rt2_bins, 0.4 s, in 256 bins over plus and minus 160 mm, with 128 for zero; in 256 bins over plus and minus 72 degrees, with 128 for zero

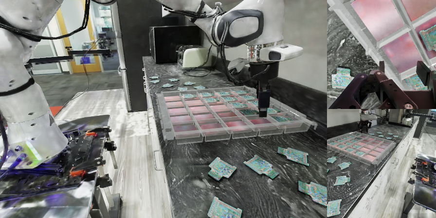R 749 -126 66, 14 -12 -98, 62 79 -1, 55. Camera 334 -521 324, 17 88 -45, 98 -21 -3

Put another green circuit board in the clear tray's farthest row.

0 86 69 128 127 128 63 95
